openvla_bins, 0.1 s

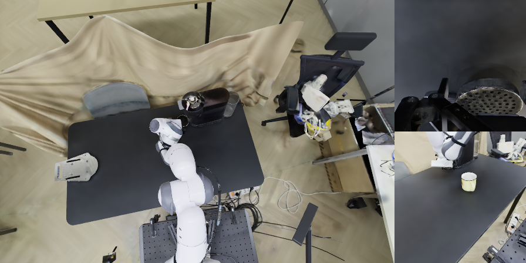R -122 -42 1309, 31 -3 95, -74 -63 23, 89. Camera 1258, 0 -31 -95

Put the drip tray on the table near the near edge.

129 127 129 129 128 128 255
